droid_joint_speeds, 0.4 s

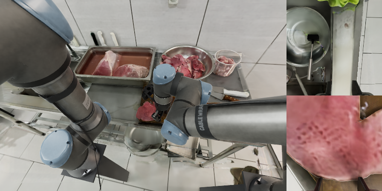R joints -17 -105 -120 -45 90 13, 268 46 295, 0 0 -100, 87 -50 0, 52. L joints -25 -80 -113 -71 93 153, 289 730 507, -1 12 -99, -100 -4 0, 32. Camera -51 21 919, 56 19 -81, 20 -98 -10

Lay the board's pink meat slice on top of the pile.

[0.00, -0.05, 0.08, -0.03, 0.00, 0.00, 0.41, 0.00, 0.00, 0.00, 0.00, 0.00, 0.00, 0.64]
